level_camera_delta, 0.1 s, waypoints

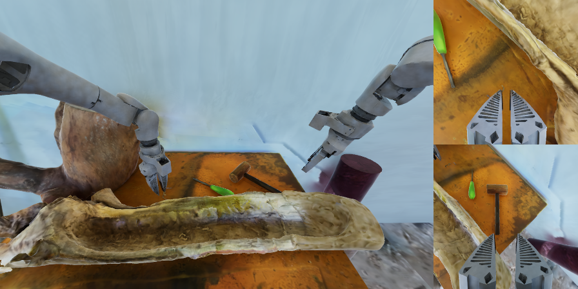R 364 375 499, -17 94 30, 66 -12 74, 59. L -244 522 499, -2 100 1, -66 0 -75, 21. Base. Camera 581, 0 50 87, 100 -1 0

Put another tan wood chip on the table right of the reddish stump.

R500500500500500501501 L500502503504491506502 B500500500
